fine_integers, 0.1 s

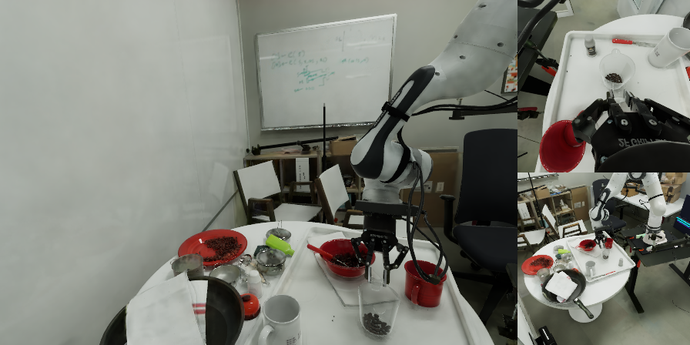R 468 -24 99, -9 58 -81, 99 17 2, 25. Camera 394 549 512, 55 -80 -24, -83 -55 -7
46765,-2438,9921,-16759,-20027,-5672,2543

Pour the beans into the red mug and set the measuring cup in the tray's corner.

44915,-4593,19035,-18625,-20556,-3878,5
